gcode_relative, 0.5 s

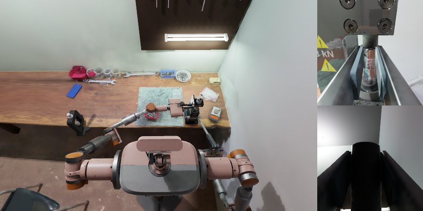R 158 -342 287, 27 0 96, 3 -100 0, 27. L 466 -237 242, 9 -100 0, -100 -9 -1, 13. Camera -121 3 1301, 49 0 -87, -1 -100 0

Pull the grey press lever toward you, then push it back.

T1 G91 G1 X74.5 Y0.8 Z70.5 A0.0 B14.2 C-0.3 S21.6
T2 G91 G1 X0.0 Y0.0 Z0.0 A0.0 B0.0 C0.0 S12.2
